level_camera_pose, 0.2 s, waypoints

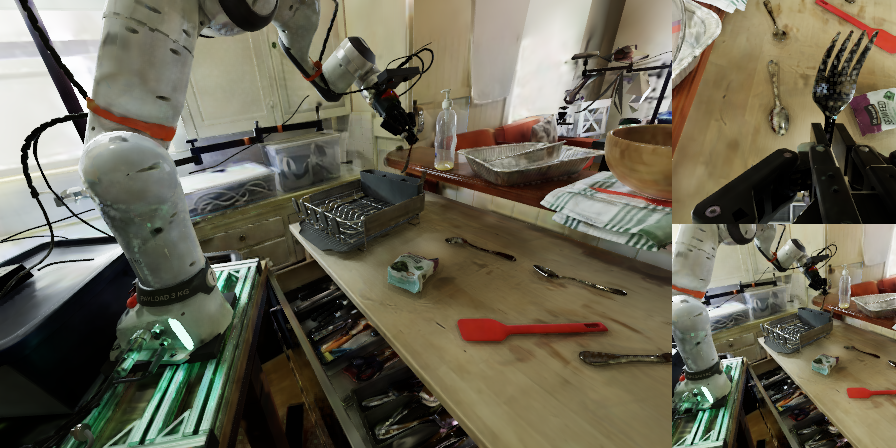R 206 141 803, 42 71 -56, -81 2 -59, 9. Camera 451, -5 43 90, 99 11 0
R552535451542571444419502441009

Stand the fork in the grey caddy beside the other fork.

R563537466543572445422500438000
